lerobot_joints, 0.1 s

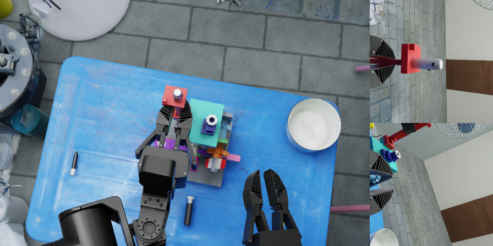R joints 0 -44 83 -95 -20 -56 -63, 261 -136 200, 99 12 -12, 8 -94 -34, 21. L joints -11 36 -71 -115 30 2 61, 382 15 235, 95 -17 -27, -18 -98 0, 8. Camera 172 0 1089, 21 0 -98, 1 -100 0
{"right_j1.pos": -0.1, "right_j2.pos": -43.6, "right_j3.pos": 83.5, "right_j4.pos": -94.6, "right_j5.pos": -19.8, "right_j6.pos": -56.1, "right_j7.pos": -63.2, "right_grip.pos": 22, "left_j1.pos": -11.0, "left_j2.pos": 35.6, "left_j3.pos": -71.0, "left_j4.pos": -115.4, "left_j5.pos": 30.3, "left_j6.pos": 1.6, "left_j7.pos": 61.0, "left_grip.pos": 9}

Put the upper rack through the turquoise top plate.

{"right_j1.pos": -0.1, "right_j2.pos": -43.6, "right_j3.pos": 83.5, "right_j4.pos": -94.6, "right_j5.pos": -19.8, "right_j6.pos": -56.1, "right_j7.pos": -63.2, "right_grip.pos": 22, "left_j1.pos": -10.6, "left_j2.pos": 35.3, "left_j3.pos": -71.2, "left_j4.pos": -113.5, "left_j5.pos": 29.7, "left_j6.pos": 0.1, "left_j7.pos": 60.3, "left_grip.pos": 0}
